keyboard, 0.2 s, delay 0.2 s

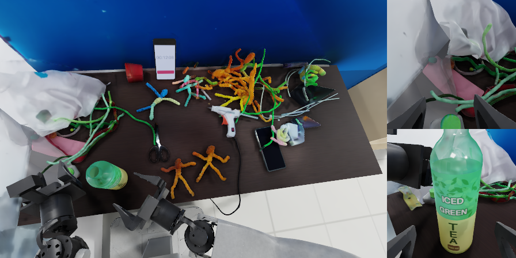R -102 525 8, -86 16 48, 49 1 87, 85. L -293 521 54, -48 37 79, 85 0 52, 51. Camera 626, 12 94 33, 99 -13 0

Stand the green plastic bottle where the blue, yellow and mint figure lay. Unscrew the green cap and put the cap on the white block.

R> d2 r5 s2 z2
